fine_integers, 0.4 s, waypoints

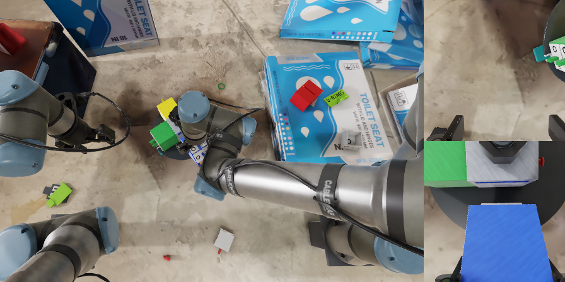R 322 54 194, 4 3 -100, 57 -82 -1, 73. L 282 355 291, -5 -9 -99, 25 -97 8, 87. Camera 75 7 945, 33 -1 -94, -1 -100 1
32242,5396,19378,-29793,-9258,-759,7302,28196,35546,29090,30287,3793,-956,8688

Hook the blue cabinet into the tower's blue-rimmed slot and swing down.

32696,5537,19173,-29787,-9277,-762,3216,28202,35530,29064,30293,3795,-955,8755
